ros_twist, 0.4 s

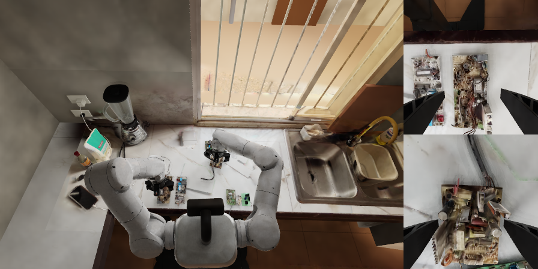R 491 -103 18, 0 -1 -100, 25 97 -1, 89. L 270 225 89, -6 1 -100, 5 100 1, 89. Camera -120 23 1229, 55 -2 -83, -3 -100 1

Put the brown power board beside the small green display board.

right_twist: {linear: {x: 0.001, y: 0.001, z: -0.012}, angular: {x: 0.00, y: 0.00, z: 0.00}}
right_gripper: {position: 0.090}
left_twist: {linear: {x: 0.000, y: 0.000, z: 0.000}, angular: {x: 0.00, y: 0.00, z: 0.00}}
left_gripper: {position: 0.090}
